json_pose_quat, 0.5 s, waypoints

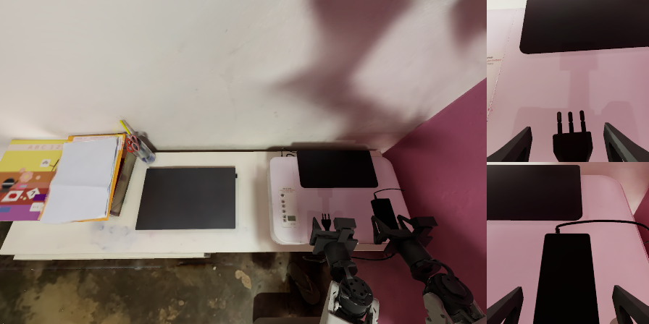R 595 -134 171, 86 1 -52, 0 -100 -1, 75. L 593 50 163, 84 -7 -54, -8 -100 0, 61. Camera 493 300 804, 43 -1 -90, -2 -100 0
{"right": {"position": [0.595, -0.134, 0.171], "rotation": [0.005, -0.871, 0.004, -0.492], "gripper": 0.075}, "left": {"position": [0.593, 0.050, 0.163], "rotation": [0.021, 0.876, -0.035, 0.481], "gripper": 0.061}}

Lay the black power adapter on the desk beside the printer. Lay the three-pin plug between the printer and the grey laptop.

{"right": {"position": [0.595, -0.135, 0.171], "rotation": [0.002, -0.870, 0.006, -0.492], "gripper": 0.019}, "left": {"position": [0.594, 0.050, 0.164], "rotation": [0.021, 0.875, -0.036, 0.482], "gripper": 0.002}}
